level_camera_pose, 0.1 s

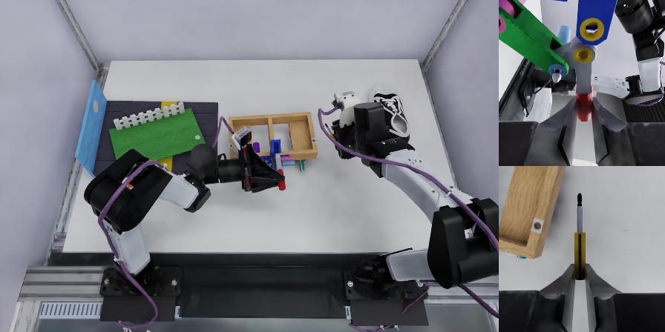R 228 835 526, -23 68 69, 94 -3 34, 11. L 55 788 401, 99 1 12, 0 -99 11, 16. Camera 955, -2 88 48, 100 2 0
R557709381477568569594497534011 L514697350599501512500401511016

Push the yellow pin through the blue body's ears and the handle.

R554701380458565564580493559000 L514697350599501512500401511000
